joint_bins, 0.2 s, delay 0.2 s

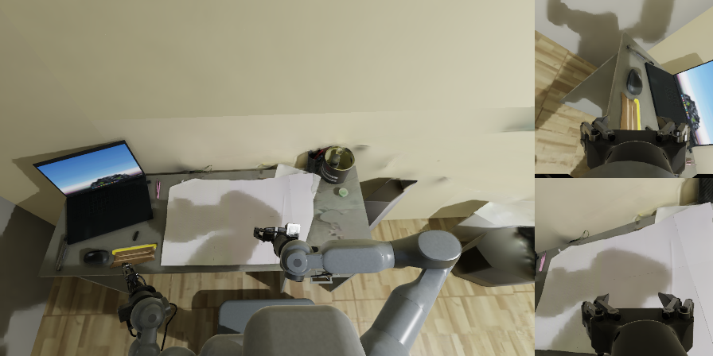R joints 33 48 -73 128 144 14 63, 445 3 156, 56 29 -78, 2 -94 -34, 89. L joints 100 -65 -58 -137 -93 -22 -68, 296 520 104, 50 63 -59, 71 9 70, 88. Camera 77 9 1194, 49 -1 -87, -1 -100 0

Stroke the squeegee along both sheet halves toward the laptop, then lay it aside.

128 128 128 128 128 128 128 255 128 128 128 128 128 128 127 255
